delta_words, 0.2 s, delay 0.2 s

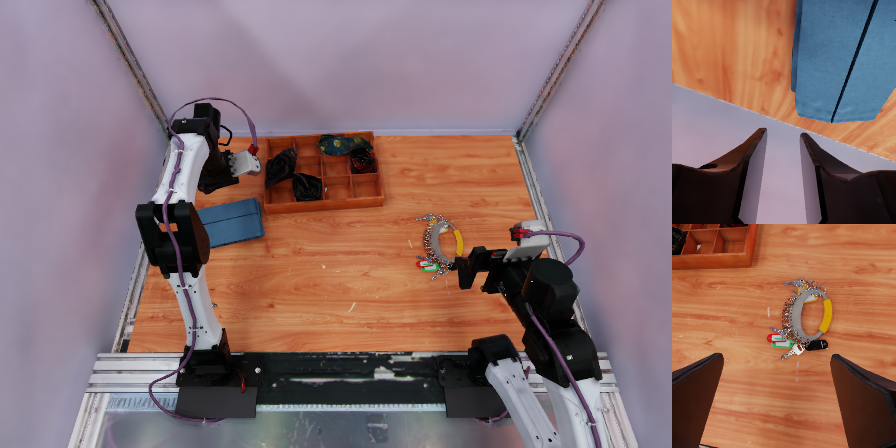R 289 720 344, -18 34 92, 98 12 15, 88. L -342 829 608, -6 98 20, 25 21 -94, 30. Camera 972, -1 86 51, 100 1 0

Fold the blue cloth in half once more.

R right 0 L right 4 up 19 away 13 tipaway 7 tipleft 2 open 1
